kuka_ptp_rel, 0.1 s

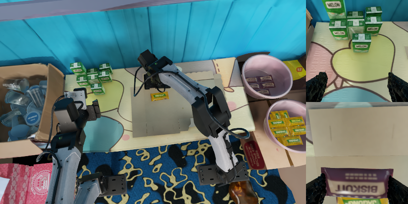R joints 32 130 109 -57 8 33, 427 -24 48, 23 -2 -97, -5 -100 1, 72. L joints 6 61 38 -17 4 4, 326 278 148, 76 0 -65, 0 -100 0, 79. Camera 33 24 872, 35 -2 -94, -10 -99 -2

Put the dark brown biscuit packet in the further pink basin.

R: GRIP(70.5)
